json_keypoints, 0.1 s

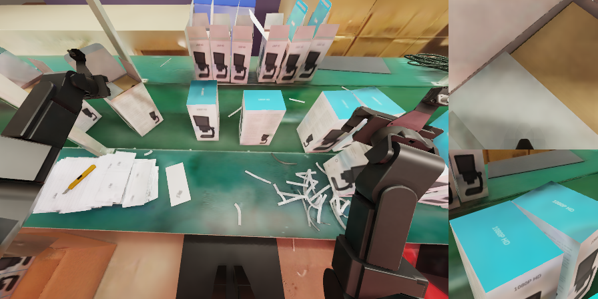R 472 -361 327, 85 -45 -26, -47 -88 1, 99. L 688 491 247, 73 13 -67, 17 -99 0, 0. Base. Camera 218 25 600, 50 2 -86, 1 -100 -1
{"right": {"points": [370.2, -306.6, 358.2, 500.4, -308.4, 326.7, 444.5, -413.8, 327.7]}, "left": {"points": [600.6, 475.0, 327.9, 689.8, 480.7, 247.2, 686.3, 500.4, 247.3]}, "base": [0.0, 0.0, 0.000]}

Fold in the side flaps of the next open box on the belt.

{"right": {"points": [370.2, -306.6, 358.2, 500.6, -308.3, 326.7, 444.4, -414.0, 327.7]}, "left": {"points": [601.3, 477.6, 327.9, 690.5, 483.6, 247.1, 687.0, 503.3, 247.2]}}
